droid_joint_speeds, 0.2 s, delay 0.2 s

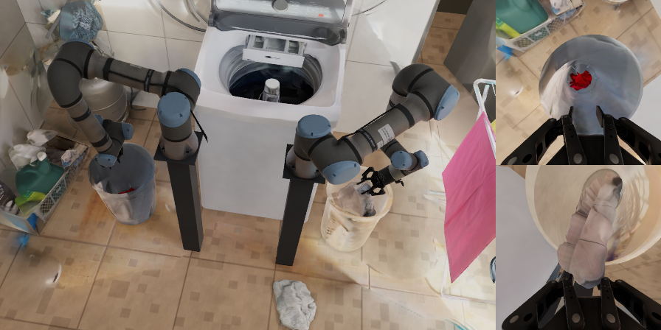R joints -142 -162 -106 -41 109 -7, 173 -544 500, -12 66 -74, -80 -50 -32, 46. L joints -1 -169 -116 11 89 38, 142 649 452, 2 -6 -100, 77 -63 5, 50. Camera -1080 -152 2264, 59 7 -80, 15 -99 3

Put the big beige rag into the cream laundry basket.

[0.21, -0.84, 0.33, 0.85, -0.10, 0.18, 0.90, 0.00, 0.00, 0.00, 0.00, 0.00, 0.00, 0.43]
